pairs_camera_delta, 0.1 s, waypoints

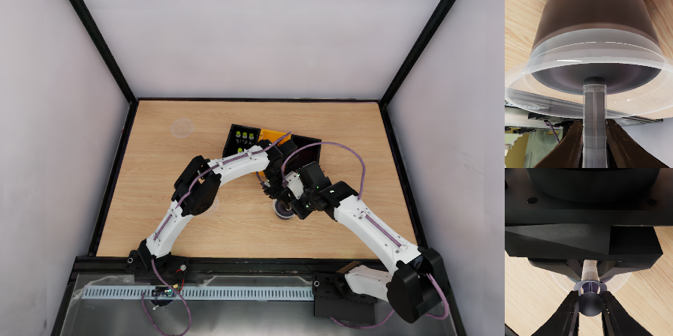R 140 115 902, -27 20 94, 73 -59 33, 16. L 126 124 952, 43 80 43, 75 -58 32, 15. Camera 968, 0 -49 -87

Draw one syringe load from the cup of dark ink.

R: position x=+2 y=-8 z=-20 rotation rx=+0.8 ry=-0.3 rz=+0.0 grip=-16 | L: position x=-2 y=+0 z=+7 rotation rx=+1.0 ry=-1.0 rz=+0.8 grip=-15
